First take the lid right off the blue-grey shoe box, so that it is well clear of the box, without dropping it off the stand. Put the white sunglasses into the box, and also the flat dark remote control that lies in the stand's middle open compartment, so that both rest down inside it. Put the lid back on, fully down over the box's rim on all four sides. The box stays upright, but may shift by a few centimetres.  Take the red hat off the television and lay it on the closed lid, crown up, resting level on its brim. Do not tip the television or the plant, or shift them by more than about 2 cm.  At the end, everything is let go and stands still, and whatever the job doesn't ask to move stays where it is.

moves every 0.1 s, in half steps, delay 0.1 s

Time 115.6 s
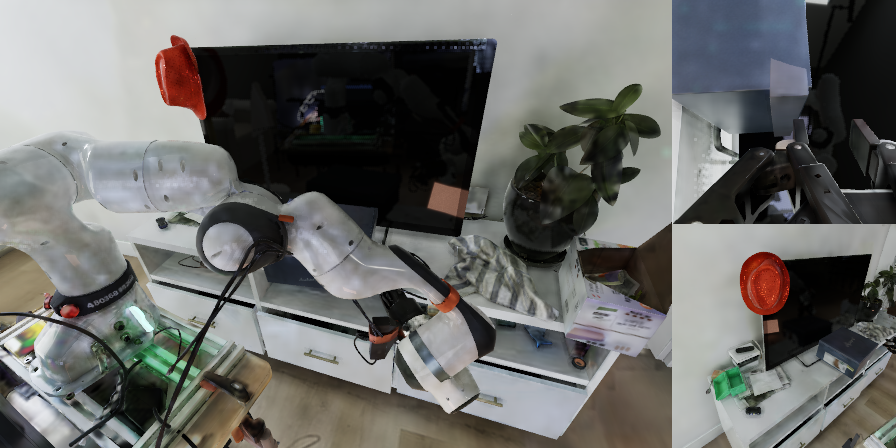C533 R517643410464489593503401489036e458570359

R501510502
R503506501
hold
hold
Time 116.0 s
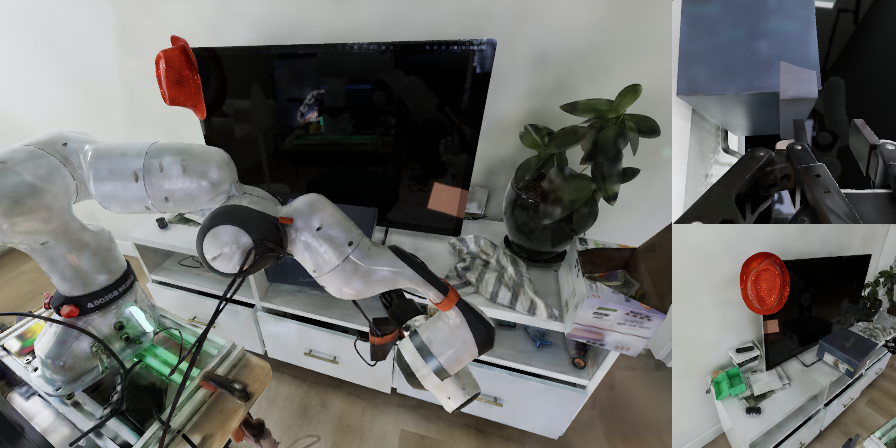C533 R516645410463491593502400491036e458571359

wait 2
R496474500493500493500
R490448504487498487500
R483400506476496473500
R474356511465494463500
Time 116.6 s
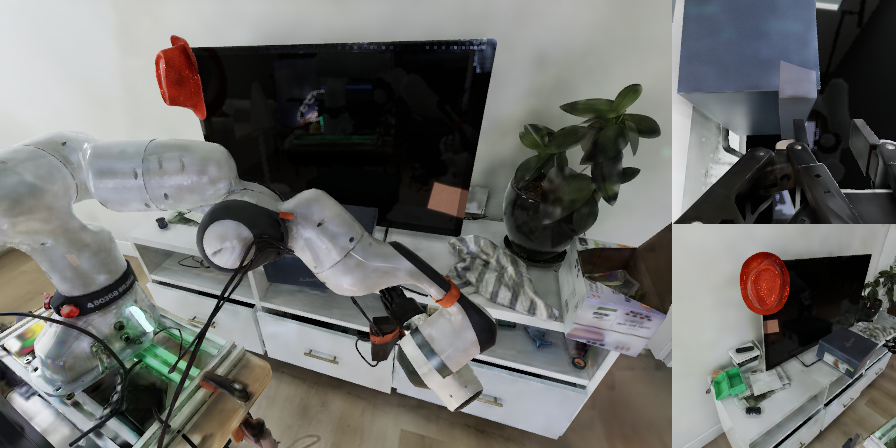C533 R516644410462494592499400493036e459565361

R459320521460494454500
R441300530458496451500
R403312544465500456500
R363338553474504462500e363194595
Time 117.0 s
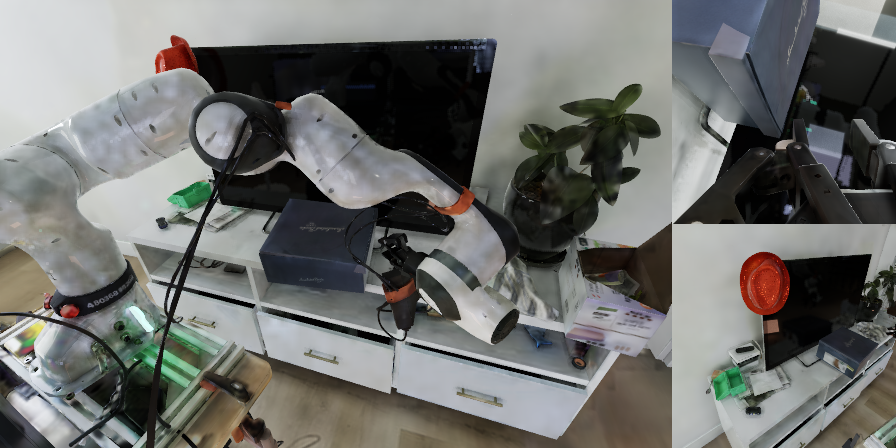C533 R521621413456523587473404511036e459534373

R324372565484508467500e336226570
R300392576491508470500
R285402583496506472500
R284406585497502473500
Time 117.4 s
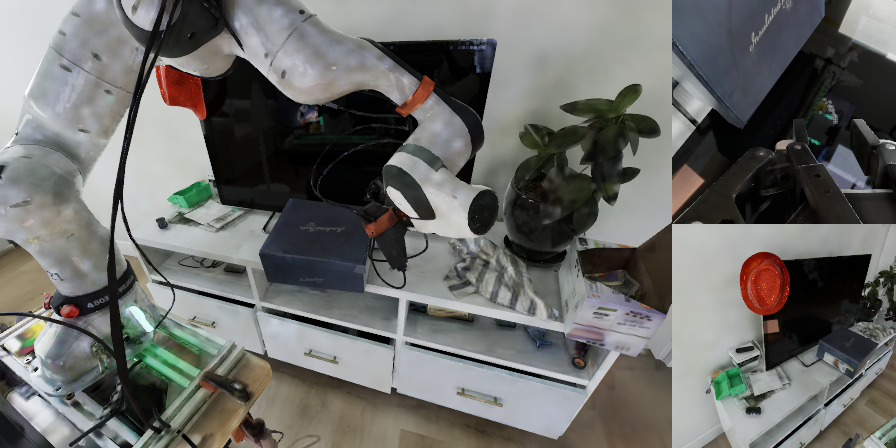C533 R511599424462543582452415522036e442500385

R295396588499500468500
R314382591498498463500
R323372590499496461500
R326370588500494462500
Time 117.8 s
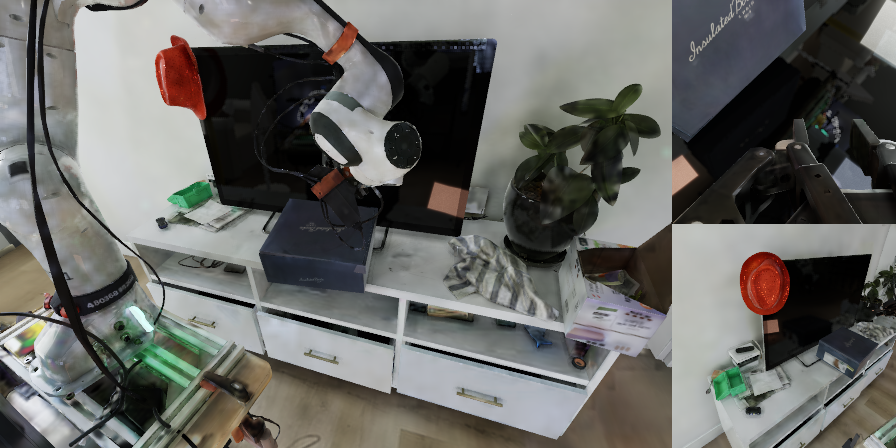C533 R489587439468553579438425525036e416478383

R327374585499494465496
R327382582499494465500
R330390578498494466500
R330396576495494465500
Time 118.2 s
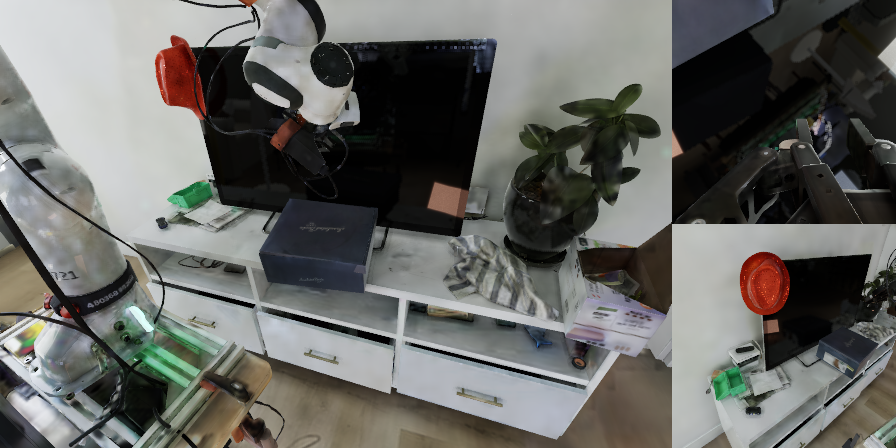C533 R472568456477560576424440524031e391468368

R335402572495494465500
R340406569495494465500
R348412567492492465500
R354418565492492465500
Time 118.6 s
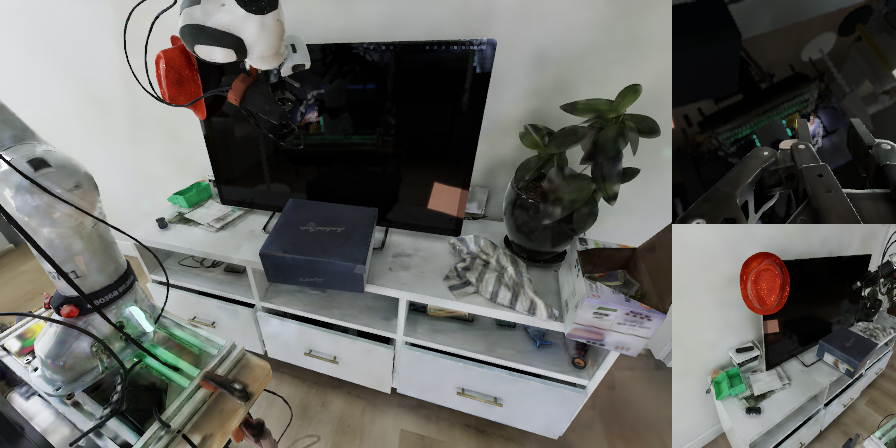C533 R452549472487566574413457523031e373468354

R359424565493490462500
R363430564493490459500
R365436568494488457500
R369438570496486453500
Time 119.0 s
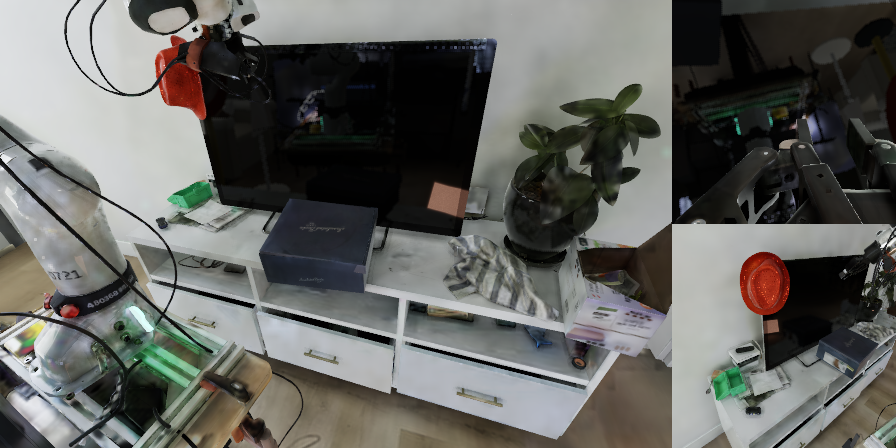C533 R432534486498570571404478519031e361470349

R371442573497482450500e459514490
R376446573499480446500e461512501
R377450575501478441500
R376454577501476438500
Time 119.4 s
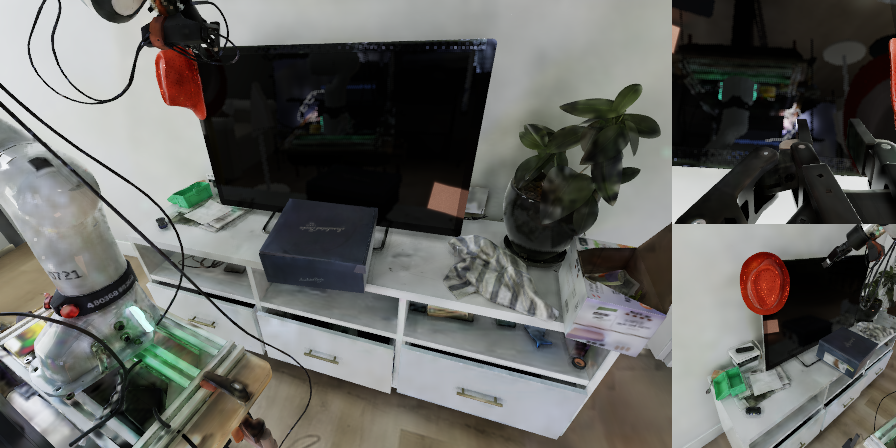C533 R410521500511569572401506509031e354473348

R379458578502474435500
R383460578503474432500
R396464572503476437500
R409468566502478442500
